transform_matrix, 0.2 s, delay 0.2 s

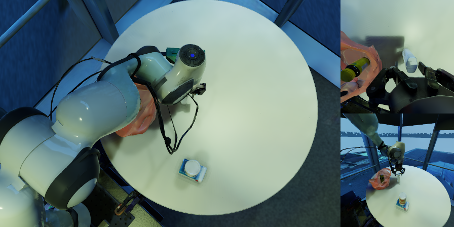R 619 -15 103, -2 0 -100, 60 -80 -1, 62. Camera 334 -189 1182, 18 15 -97, 65 -76 0
matrix: 0.803 0.596 -0.017 0.619 0.596 -0.803 -0.004 -0.015 -0.016 -0.007 -1.000 0.103; gripper: 0.062

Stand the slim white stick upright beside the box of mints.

matrix: 0.798 0.602 0.000 0.627 0.602 -0.798 -0.002 -0.014 -0.002 0.002 -1.000 0.084
